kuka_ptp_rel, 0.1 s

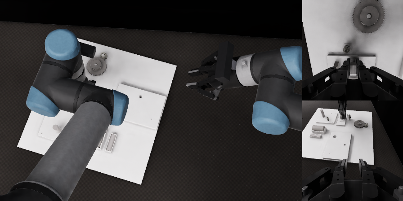R joints -194 -71 109 -122 -46 -99, 587 -85 150, 10 70 -71, 99 -14 0, 27. L joints -194 -64 106 -129 -86 0, 585 257 42, -4 8 -100, -25 -97 -7, 11. Camera 239 20 1111, 28 1 -96, 4 -100 0

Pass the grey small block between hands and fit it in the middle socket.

R: GRIP(27.2)
L: PTP_REL {A1 0.39, A2 -0.01, A3 0.31, A4 -0.86, A5 -0.67, A6 0.40}
L: GRIP(0.0)
